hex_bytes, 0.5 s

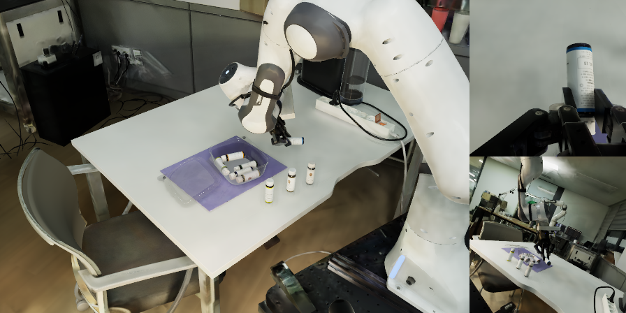R 169 740 1143, 54 79 28, -1 34 -94, 23. Camera 836, 0 58 82, 100 0 0

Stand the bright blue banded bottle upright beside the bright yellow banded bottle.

82890D6538358A9C6DFFE
